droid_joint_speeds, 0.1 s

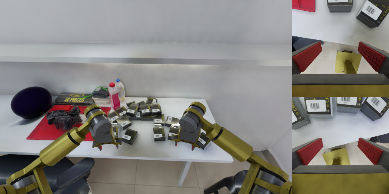R joints -60 96 -141 84 13 -105 -111, 502 -210 84, 14 -4 -99, -28 -96 0, 83. L joints -117 -95 140 -90 -10 106 -59, 491 216 83, 15 2 -99, 13 -99 0, 83. Torso joints 375. Base. Camera 60 -3 805, 78 2 -63, 1 -100 -1

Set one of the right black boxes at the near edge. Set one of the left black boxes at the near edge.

[0.00, 0.00, 0.00, 0.00, 0.00, 0.00, 0.00, 0.00, 0.00, 0.00, 0.00, 0.00, 0.00, 0.00, 0.00, 0.00, 0.000, 0.047, 0.003, 0.00]
